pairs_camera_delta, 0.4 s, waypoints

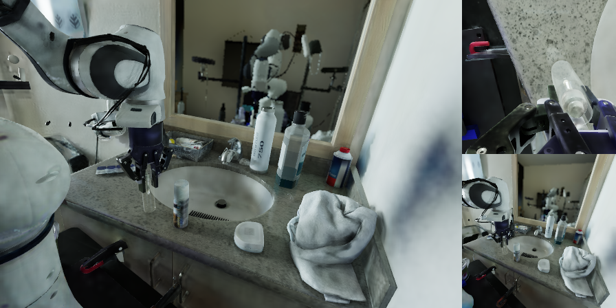R -207 77 566, -9 92 38, 65 -23 72, 30. Camera 389, 10 -92 -38

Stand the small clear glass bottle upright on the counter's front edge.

position x=+4 y=+6 z=-1 rotation rx=-0.3 ry=-0.6 rz=-0.4 grip=-30
